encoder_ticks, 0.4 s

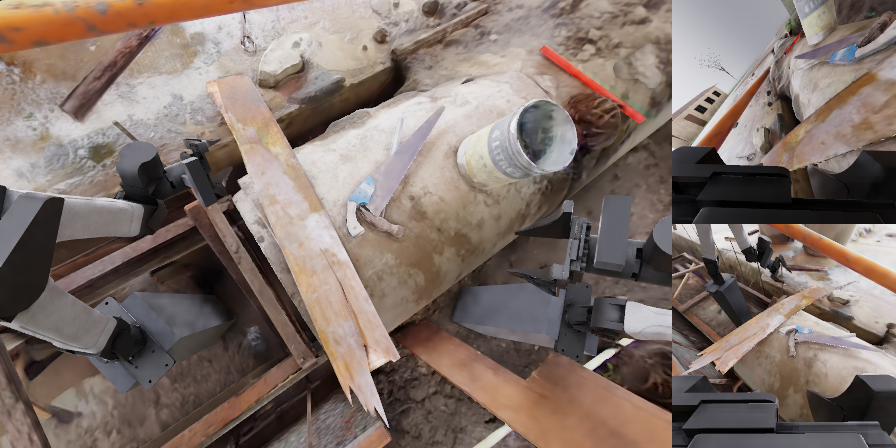R joints 0 73 72 -42 0 -1, 137 -213 409, 30 68 -67, 92 -39 1, 73. L joints 32 109 35 52 38 59, 410 353 214, 58 -76 -30, -69 -26 -67, 68. Camera 73 182 884, 24 -14 -96, -4 -99 13
2049,2874,2871,1568,2047,2038,73,2414,3293,2447,2639,2484,2721,68

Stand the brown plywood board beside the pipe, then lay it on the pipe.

2049,2874,2871,1568,2047,2038,73,2475,3513,2533,2832,2632,2873,62
